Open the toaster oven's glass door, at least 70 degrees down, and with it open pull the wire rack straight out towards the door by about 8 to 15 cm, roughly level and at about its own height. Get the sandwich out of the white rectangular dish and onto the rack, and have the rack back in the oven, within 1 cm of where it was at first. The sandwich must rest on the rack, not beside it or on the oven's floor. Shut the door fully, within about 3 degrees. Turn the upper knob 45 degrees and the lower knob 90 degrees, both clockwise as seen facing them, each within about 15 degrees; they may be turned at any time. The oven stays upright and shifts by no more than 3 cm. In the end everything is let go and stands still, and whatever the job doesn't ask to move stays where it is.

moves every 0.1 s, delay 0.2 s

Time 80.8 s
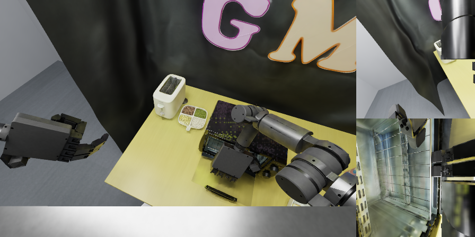C554 R564693335533559574585448503039e577593290 L394623333472533590596504528163e368615272 E500554

R500501502
R500501502
R500501502
R500501502
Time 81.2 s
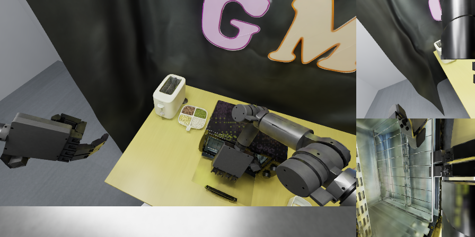C554 R565694336533559574585448503039e578592291 L394623333472533590596504528163e368615272 E500554

R499501501
R498501501e503505500
Re502505499
hold
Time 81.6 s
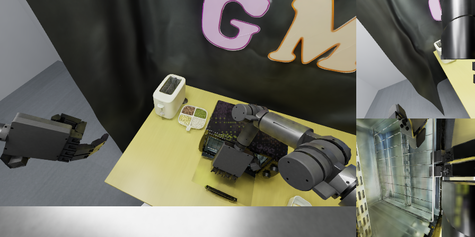C554 R565694336533559574585448503039e578591292 L394623333472533590596504528163e368615272 E500554

hold
hold
hold
hold
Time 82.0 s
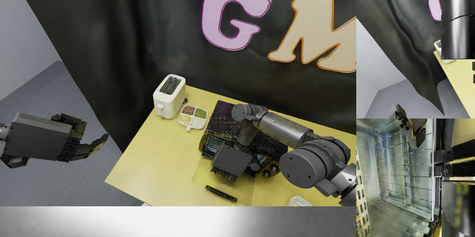C554 R564694336533559574586448503039e578592292 L394623333472533590596504528163e368615272 E500554

hold
hold
R500501500500501500480
R500501500500501500480
